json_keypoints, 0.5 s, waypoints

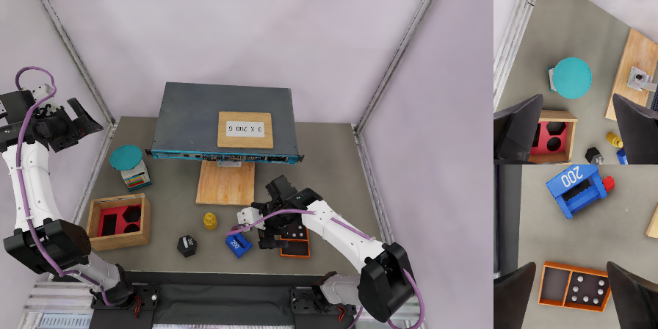R 183 -128 115, -6 49 -87, 98 20 5, 88. L 394 428 333, 78 -1 -62, 30 -87 39, 88. Camera -140 -46 964, 57 -1 -82, 2 -100 3
{"right": {"points": [189.7, -187.0, 219.7, 130.2, -138.9, 112.7, 235.9, -117.6, 117.9]}, "left": {"points": [299.9, 428.6, 407.3, 410.0, 380.5, 353.4, 377.7, 474.7, 311.7]}}

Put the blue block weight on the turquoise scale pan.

{"right": {"points": [201.0, -64.7, 179.9, 131.5, -68.7, 68.3, 213.3, 1.9, 67.0]}}
